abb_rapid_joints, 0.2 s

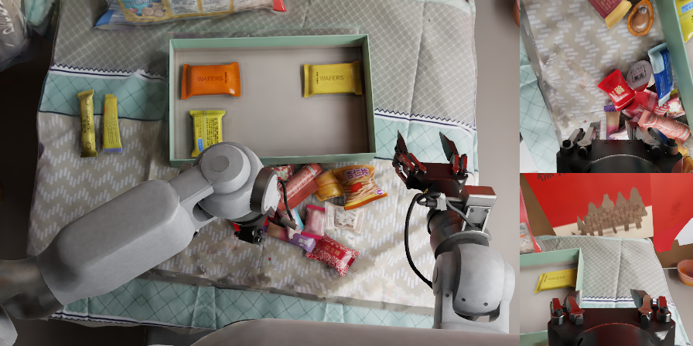R joints -88 86 38 106 7 -24 -12, 431 -233 112, 82 12 -56, 6 -99 -12, 69. L joints 44 -65 28 -101 -133 -40 -79, 275 7 50, -4 -18 -98, 97 -25 0, 35. Camera 117 9 1176, 21 1 -98, 7 -100 0
T_ROB_R: MoveAbsJ [-88.1,86.2,37.9,105.6,6.6,-24.0,-12.1], vmax, fine, tool0;
T_ROB_R: g_MoveTo 69.4;
T_ROB_L: MoveAbsJ [44.2,-65.0,27.6,-101.3,-133.0,-40.0,-78.6], vmax, fine, tool0;
T_ROB_L: g_MoveTo 34.6;

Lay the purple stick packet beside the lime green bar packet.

T_ROB_R: g_MoveTo 69.3;
T_ROB_L: MoveAbsJ [44.6,-65.7,27.6,-100.1,-133.0,-39.7,-77.7], vmax, fine, tool0;
T_ROB_L: g_MoveTo 35.2;
